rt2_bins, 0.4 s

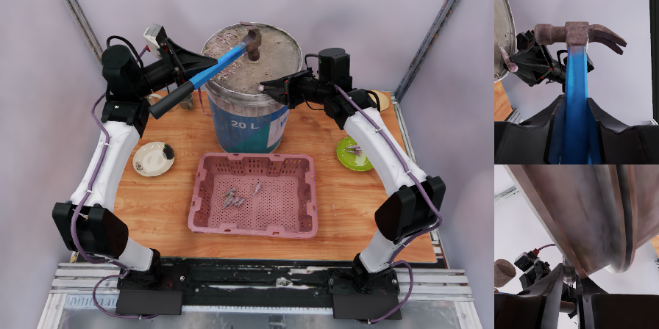R 413 -22 379, 57 73 -36, -48 -6 -88, 13. L 370 104 491, 50 -86 11, -20 0 98, 25. Camera -175 5 968, 51 3 -86, 2 -100 -2

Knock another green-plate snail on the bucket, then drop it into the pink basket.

0 127 129 127 128 127 128 255 128 128 128 128 128 128 255
